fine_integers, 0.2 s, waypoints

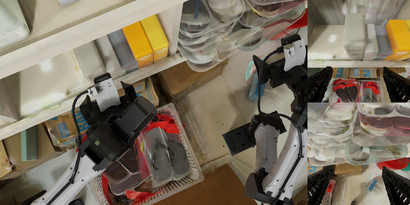R 191 -416 650, 83 0 -55, -1 -100 -1, 94. L 266 35 660, 76 -1 -65, -2 -100 0, 94. Camera 56 -10 1558, 15 -6 -99, -40 -92 0
19052,-41592,65004,-27634,167,-14873,9400,26592,3525,65994,28445,-207,13152,9400

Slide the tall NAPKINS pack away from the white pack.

19051,-41590,65007,-27633,166,-14874,9400,26675,3784,66365,28503,-39,13631,9400
